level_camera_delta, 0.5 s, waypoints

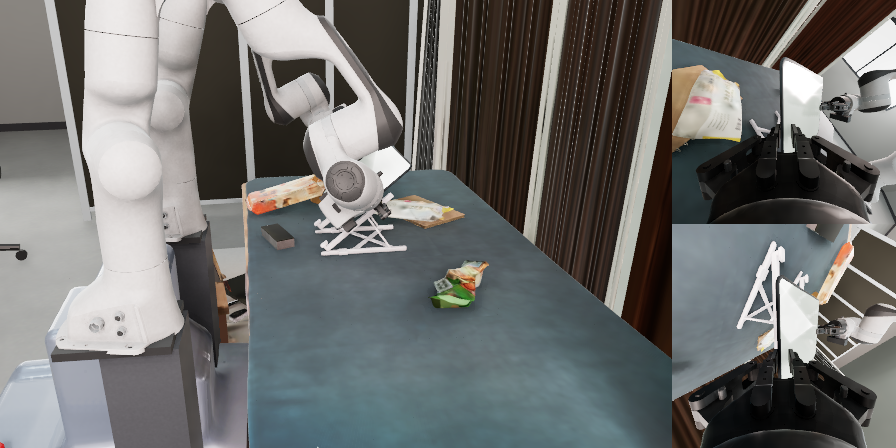R 81 427 1248, 21 39 90, -61 -66 43, 17. L 49 431 1532, 43 37 -82, -49 -67 -56, 17. Camera 591, 0 37 93, 100 1 0

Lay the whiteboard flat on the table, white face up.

R492492492501499505484 L490486492501500506483
